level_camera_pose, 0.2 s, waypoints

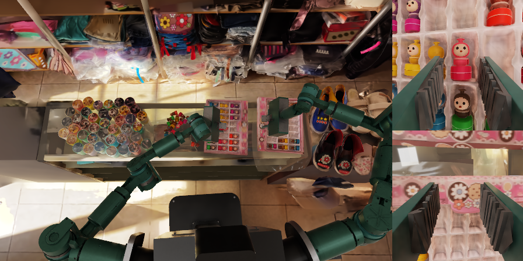R 309 1171 407, -21 97 14, 6 -13 99, 34. L 109 1226 401, 42 89 17, -6 21 -98, 29. Camera 1272, -1 95 30, 100 1 0
R577793352479597514506487599034 L527807350542589517494521402029

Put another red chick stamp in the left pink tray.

R577793352479597514507487599035 L527807350542589517494521402030
